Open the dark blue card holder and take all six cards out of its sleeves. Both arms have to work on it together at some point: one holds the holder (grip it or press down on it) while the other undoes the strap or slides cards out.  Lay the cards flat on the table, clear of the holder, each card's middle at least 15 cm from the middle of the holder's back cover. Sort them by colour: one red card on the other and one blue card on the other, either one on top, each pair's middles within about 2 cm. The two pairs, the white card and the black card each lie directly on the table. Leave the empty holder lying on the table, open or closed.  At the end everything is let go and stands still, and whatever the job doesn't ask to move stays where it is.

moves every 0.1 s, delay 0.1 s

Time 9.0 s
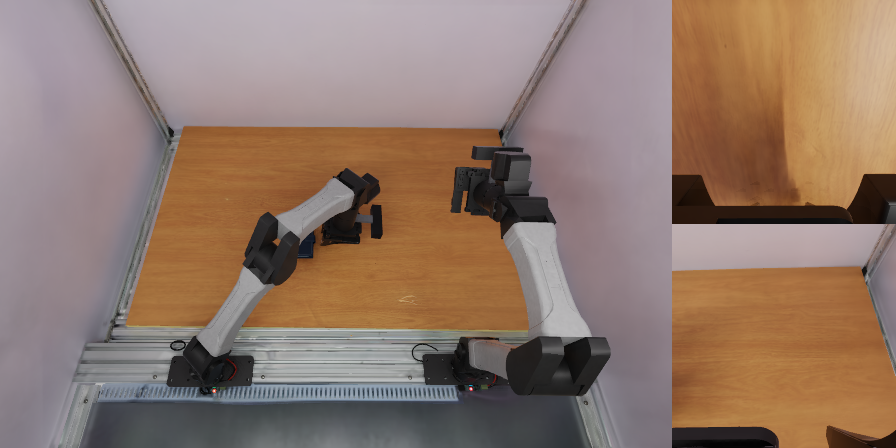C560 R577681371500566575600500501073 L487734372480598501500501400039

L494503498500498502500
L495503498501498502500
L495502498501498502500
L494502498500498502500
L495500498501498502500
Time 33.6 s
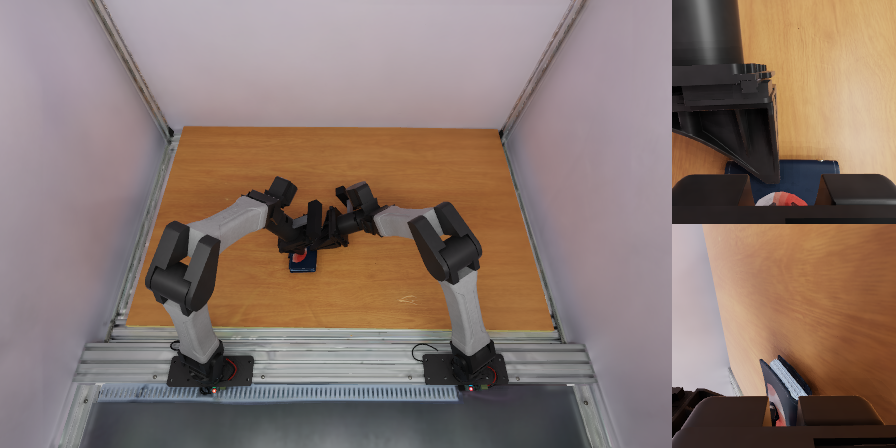C560 R481728363412548497548588499000 L475731361550587500502499400011

R507526499499503492500 L498483505
R507526499500503492500 L498483505
R507526499500503492500 L498483505
R507526499499503492500 L498483505
R507526500500504492500 L499484505502498499490
R508527500500504492500 L499486505503498498490
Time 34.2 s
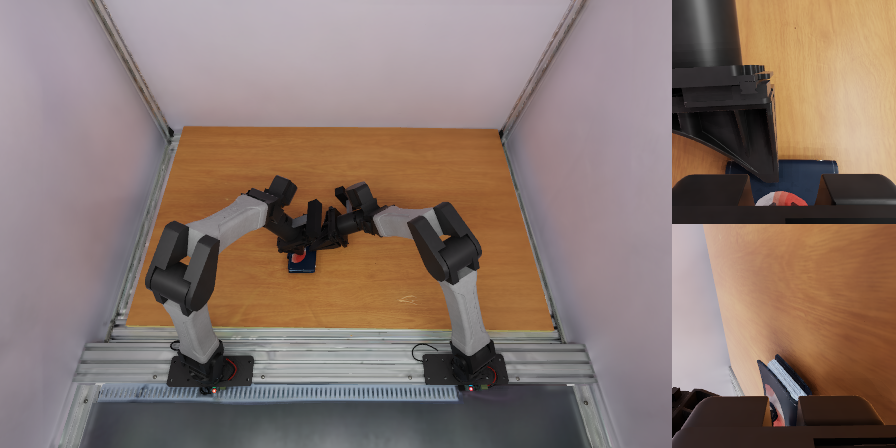C560 R481728363412548496548588499000 L474730360549587499502497400011

R508527500500504492500 L499488506503499498490
R508528500500504491500 L499492505
R508528500500504491500 L500495505
R508528500500504491500 L500497505
R508528500500504491500 L500497504
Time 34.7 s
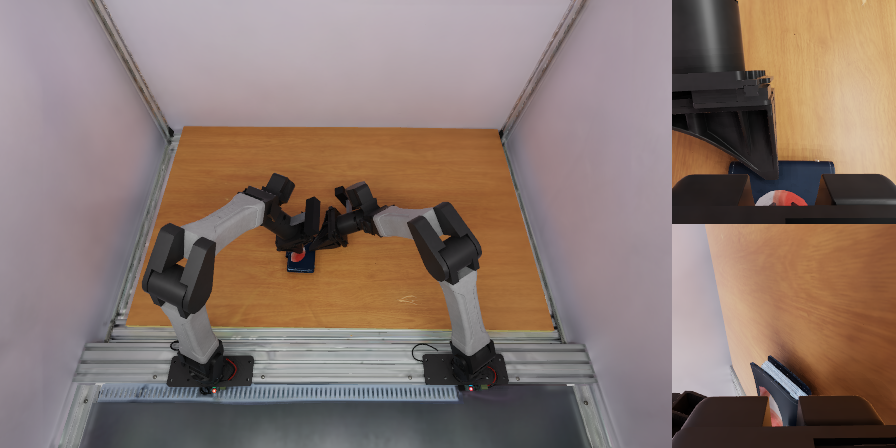C560 R480728363412547496547588499000 L474728360551586499502498400011

R508528500500504491500 L500498504
R508528500500504491500 L500498504
R508528500500504491500 L500498504
R508528500500504491500 L500498504
R508528500500504491500 L500498504
R508526498500505489500 L500498503
R508523497501506488500 L500498503
R505510498503505491500 L500499503
R502497500504504494500 L500499503
R498495498504504495500 L501500502
R495493496503503496500
R491494495502502497500 L501503498
R488495494502501497500 L502503497
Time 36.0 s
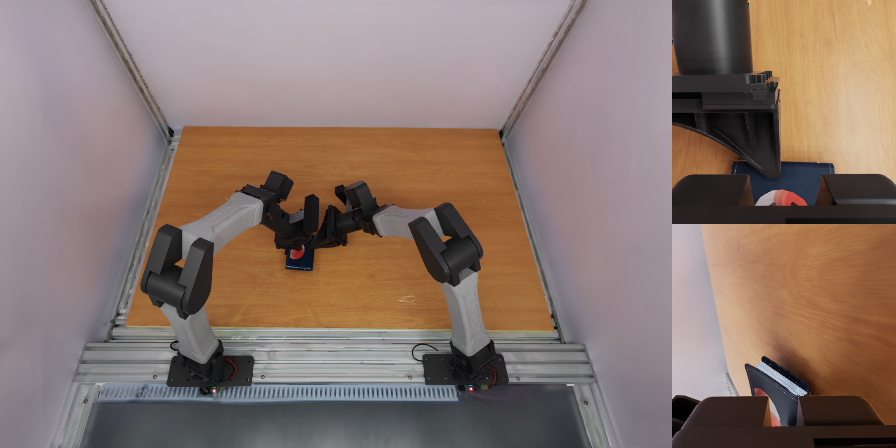C560 R480728364414550500550586499000 L473726362550586501503500400011

R489495494 L502503497
R491495493 L503503496
R495506492500500497500 L505502495
R498516491499500495500 L505502495
R504529486496501490500 L505502495
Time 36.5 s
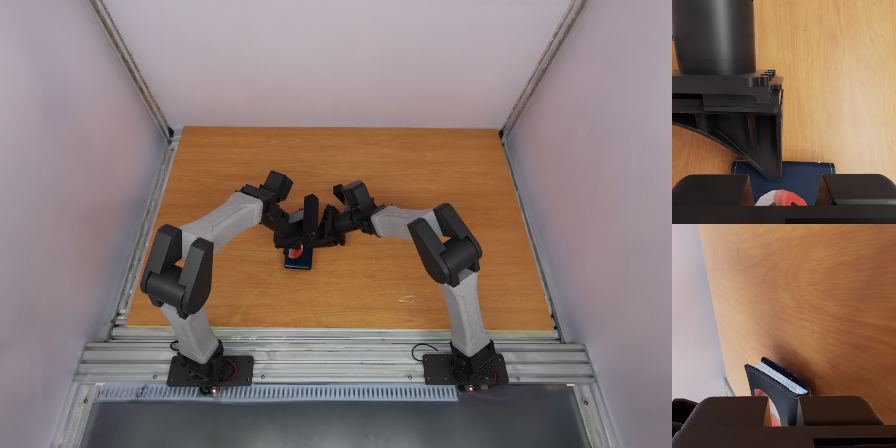C560 R479728364414552502552586499000 L472727362549587503504500400011

R510542482494502486500 L505502495
R515552480493502482500 L504502496
R516554480493502482500 L503502496
R519561478493503480500 L503502496
R522568476492503479500 L503502496
R522567476492503479500 L503502496
R522567476492503479500 L503502496
R522567476492503479500 L503502496
R522567476492503479500 L503502496
R522567476492503479500 L503502496
R522567476493503479500 L503502497
R522567476493503479500 L503502497
R522567476492503479500 L503502497
R522567476492503479500 L503502496
R522567476493503479500 L503502497
R522567476492503479500 L503502497
R522567476493503479500 L503502497
R522567476493503479500 L503502497
R500500500500500500500 L502502497
L502502497
R501502498 L503502497
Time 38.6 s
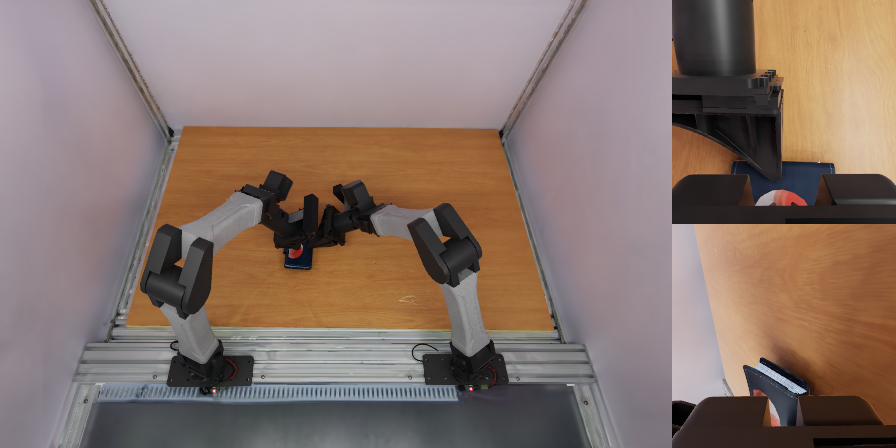C560 R479728364415553502553585498000 L472726362549587502504500400011

R502503499 L503502497
R501504498 L502502497
R501504498 L502502497
R501504498 L501503497
R501504499 L501503497
R504494498501499499500 L501503497
R508483498502498501500 L501503497
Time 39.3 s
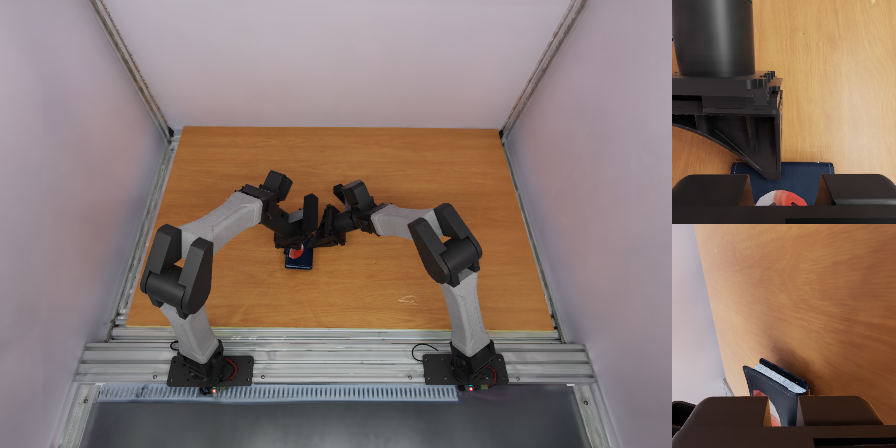C560 R479728364415553501553585497000 L473726362550586502504500400011

R507480500503498501500 L501503497
R505477502504498501500 L499503498
R502477502505498502500 L496504498499499503490
R501477503506498503500 L494505499499499504490
R496478506506498503500 L494505499499499504490
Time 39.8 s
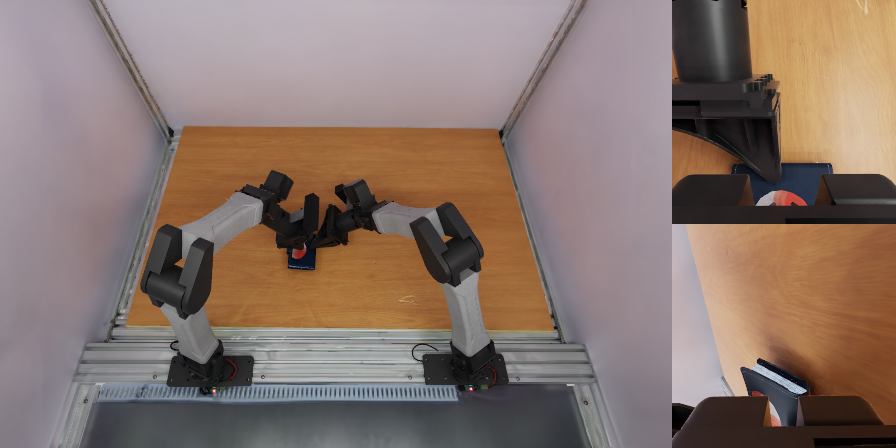C560 R481728364416555499555584495000 L475726362553585501503500400011

R492480509505499503500 L494505499500499504490
R490481512506499503500 L493505500500498504490
R490485512505499503500 L492504501500498504490
R491492506503499502500 L493504501500498503490
R491497501 L494503501500498503490
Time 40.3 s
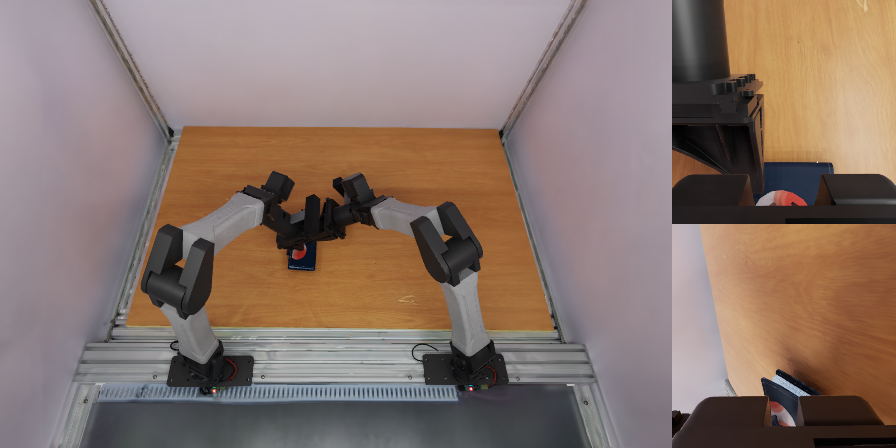C560 R479725368415553502553585499000 L475726361552585501502500400011

R490497500 L496502501
R489496500 L497501501
R490494501
R492492500
R493490500
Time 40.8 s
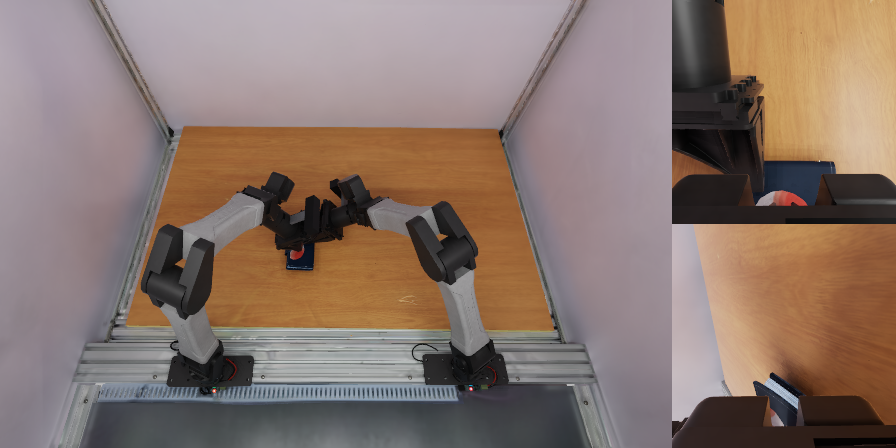C560 R477727367416554501554584499000 L473727361549587502504500400011

R494490501
R494490501
R494490501
R495491500
R497493500
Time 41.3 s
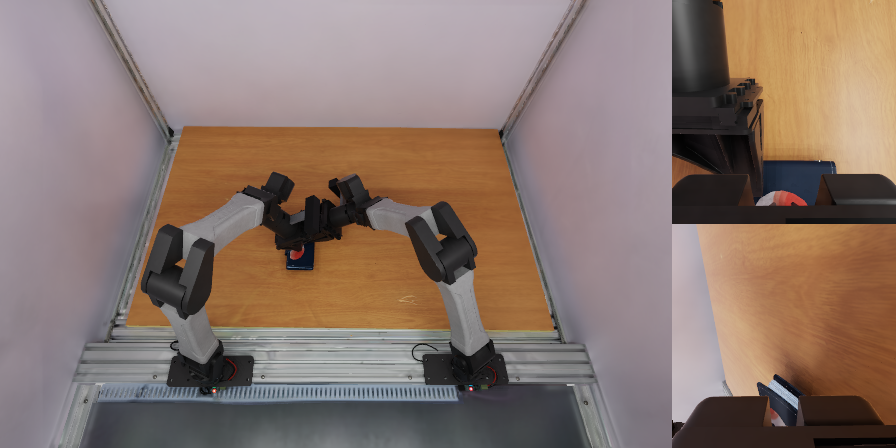C560 R476726368416554501554584500000 L473727361549587502504500400011

R499494500
R499495500
R500495499
R500496499
R500496499
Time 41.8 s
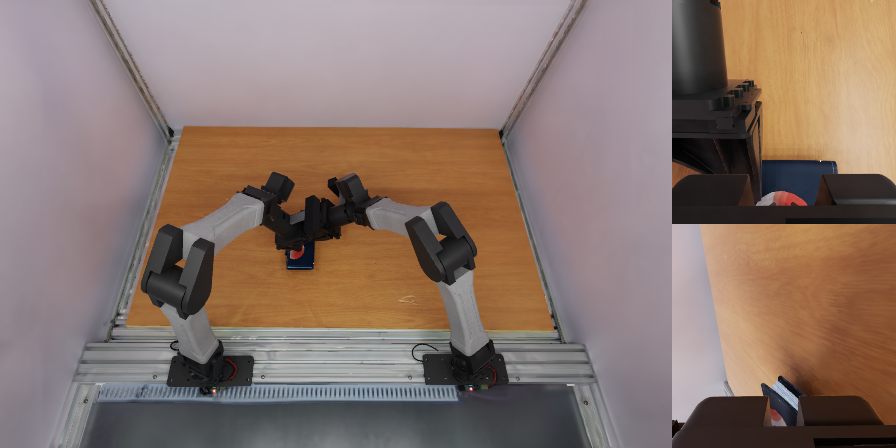C560 R476726368415553501553585500000 L473727361550587502504500400011

R500496499
R500496499
R500496499
R500497499
R500497499
R500497499
R500497500
R500497500
R500498500
R500498500
R500498500
R500498500
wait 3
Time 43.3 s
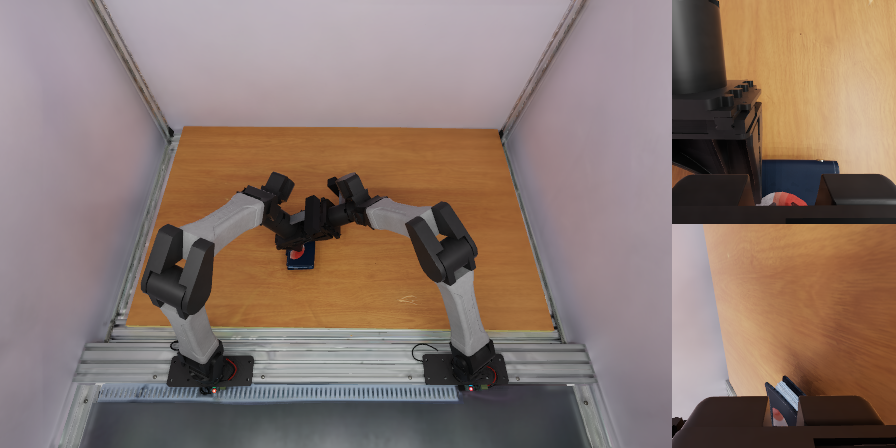C560 R475725368415552501552585501000 L474727361550587501504499400011

hold
hold
R501508499
R502515498
R506528496497501496500
R510541492494502492500
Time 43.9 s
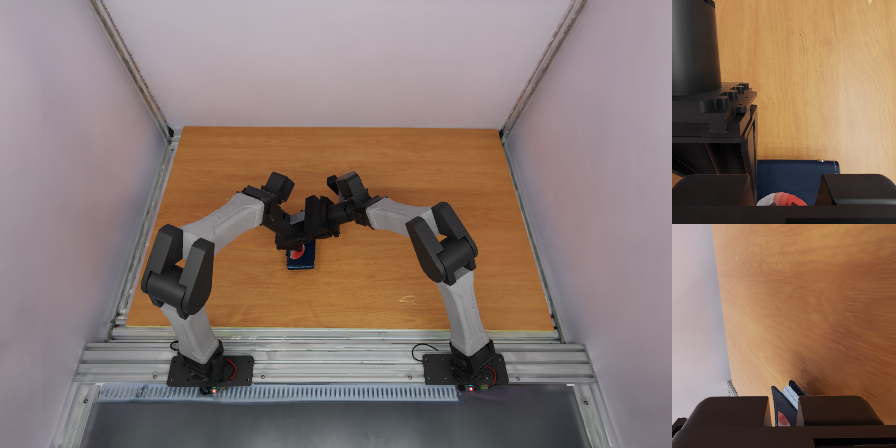C560 R475724369414551503551586503000 L474727361550586501504499400011

R511542491493502491500
R513547491492503489500
R515551490491503488500
R516556488491503487500
R517557488491503487500
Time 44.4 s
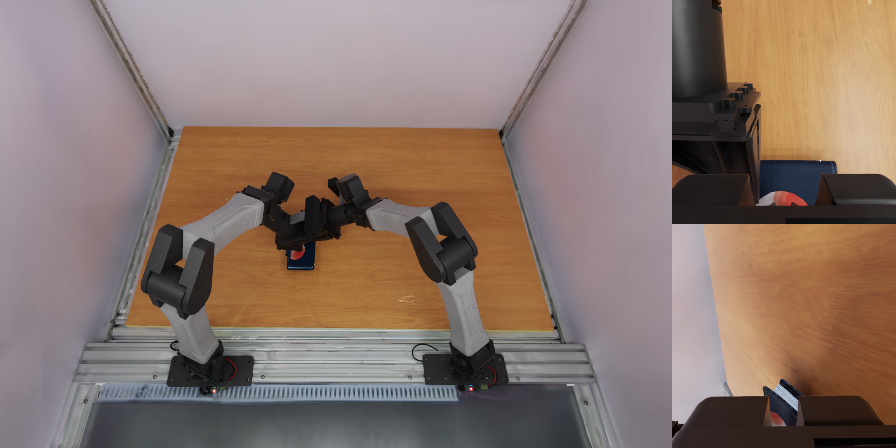C560 R476726368415553503553585501000 L474727361550586501504499400011

R517555488491502487500
R518557487491503486500
R518559486491503486500
R519562486490503485500
R521565485490503484500
R521566485490503484500
R521566485490503484500
R521566485490503484500
R521566485490503484500
R521566485490503484500
R521566485490503484500
R521566485490503484500
R521566485490503484500
R521566485490503484500
R521566485490503484500
R521569485490503484500
R521569485490503484500
R521569485490503484500
R521568485490503484500
R521579485490503484500
R521582485490503484500
R522584484489503483500
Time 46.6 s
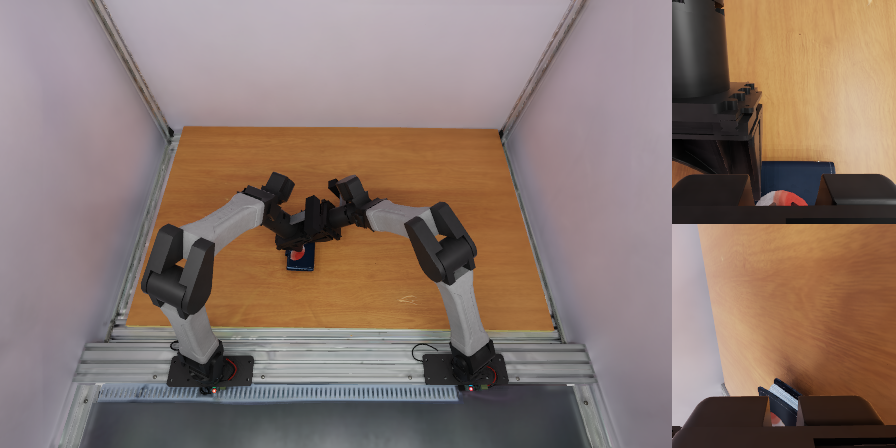C560 R476727368415553503553585501000 L473727361550587501504499400011

R523584484489504482500 L502496500
R523585485490504482500 L502495500
R523587485490504481500 L502495501
R524588485490504481500 L502495501
R524589485490505480500 L503496500
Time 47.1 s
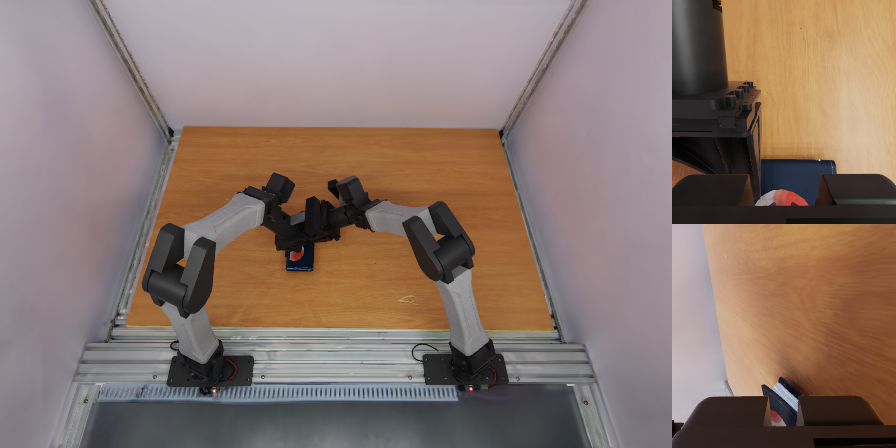C560 R475728368414551501551586501000 L473728361548588501504499400011

R524591485490505480500 L503495501
R524592485490505479500 L503495501
R524593485490505479500 L503496501
R524594485490506478500 L503496501
R524595485490506478500 L503496501
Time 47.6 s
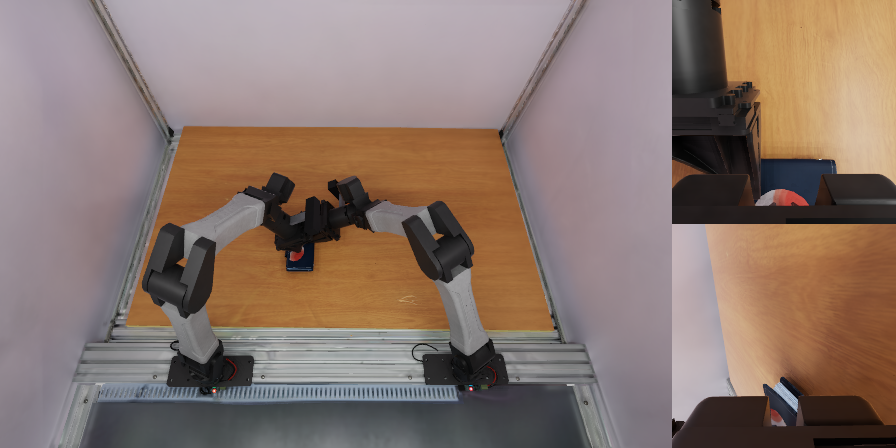C560 R475728368413549500549587501000 L473728361548588501504499400011

R500500500500500500500 L503496501
L503496500
R501504500 L503496500
R501505500 L503496500
R501506500 L502497501
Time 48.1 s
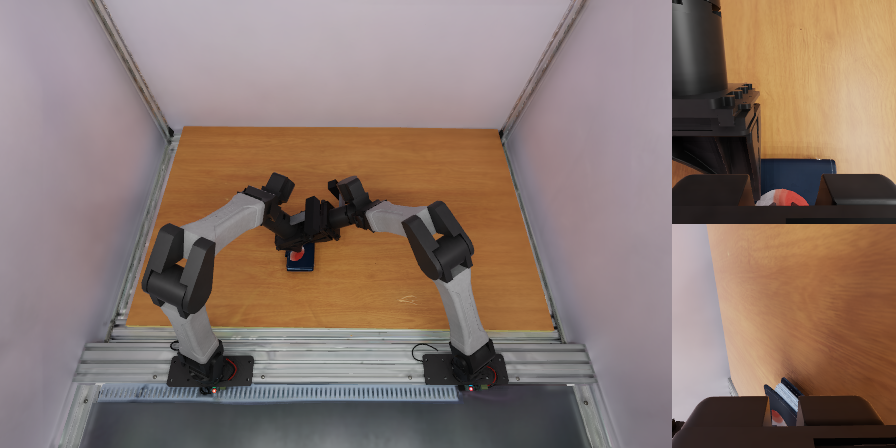C560 R475727368413549500549587501000 L473728361549587501504499400011

R501506500 L501498501
R501506500 L501498501
R505519498498502493500 L501498501
R509530497496504489500
R510534496496504488500
R512541494496504487500
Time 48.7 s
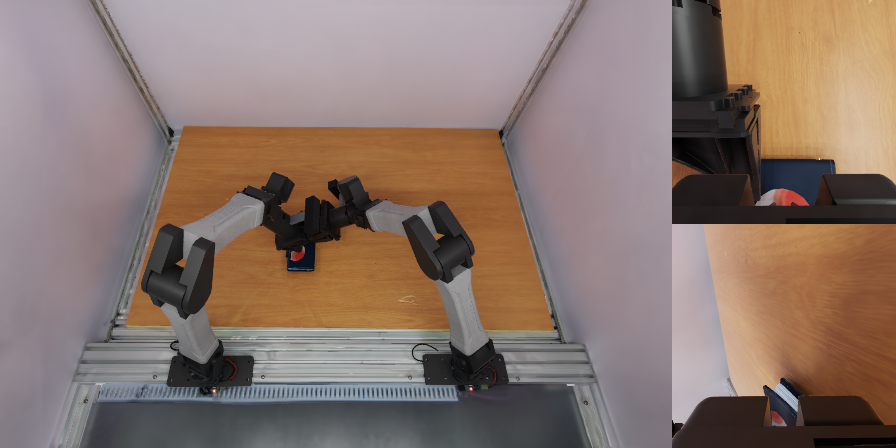C560 R475727368414550500550586500000 L474727361550587501504499400011

R514546493495504486500
R515550492495504485500
R516553492495504484500
R517556491494504484500
R518558491494504483500
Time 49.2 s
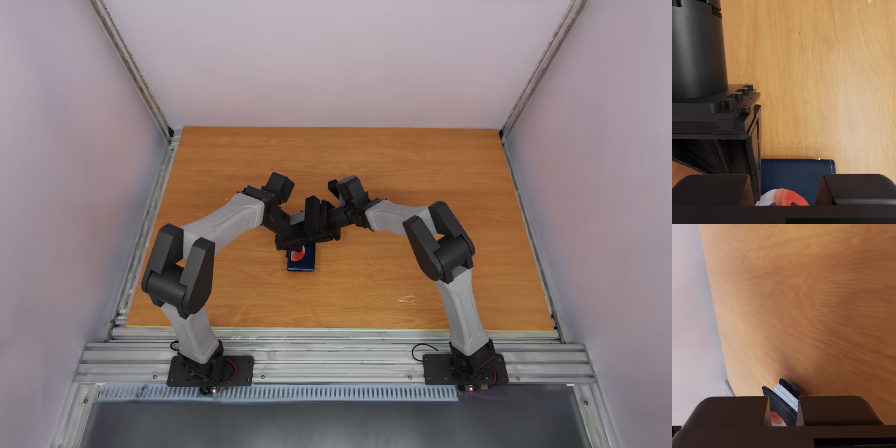C560 R475727368415552501552586499000 L474727361550587501504498400011

R520561490494504483500
R521564490494504482500
R522566489494504482500
R522567489494505481500
R522567489494504482500
R522567489494504482500
R522567489494504482500
R522567489494504482500
R522567489494504482500
R522567489494504482500
R522567489494504482500
R522566489494504482500
R522567488494504482500 L495496501
R522567489494504482500 L491492501
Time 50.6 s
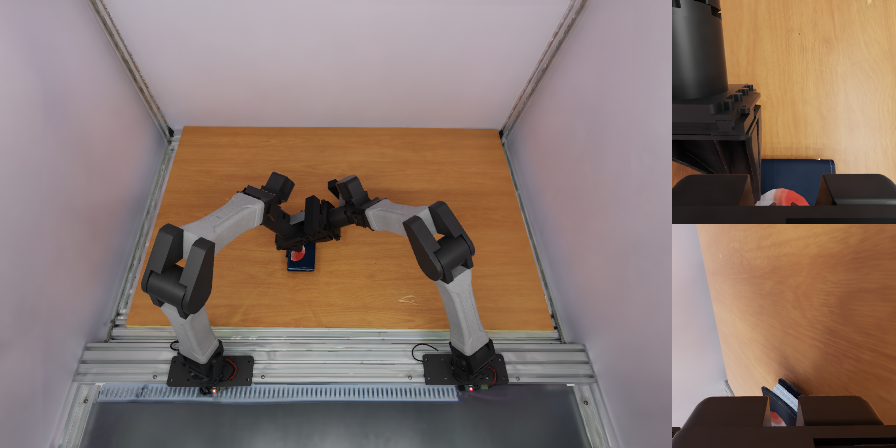C560 R475727368415552500552585498000 L474727361550587501504498400011

R522567489494504482500 L486490500
R522567488494504482500 L481489500
R522567489494504482500 L477492500
R522567488494504482500 L477497500
R522566488494504482500 L479503500
